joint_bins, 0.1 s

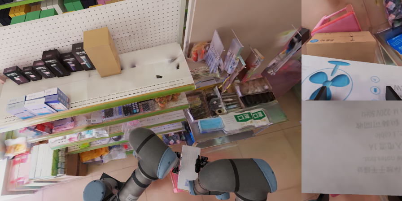R joints -65 -140 -137 13 105 -78, 393 -181 -487, -2 29 -96, 97 24 6, 88. L joints -110 -143 -133 21 75 -126, 359 -46 -489, 14 -33 -94, 97 24 6, 88. Camera 190 -21 868, 37 26 -89, 43 -90 -9

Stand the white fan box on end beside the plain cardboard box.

129 130 126 130 127 128 255 128 131 126 129 130 127 255
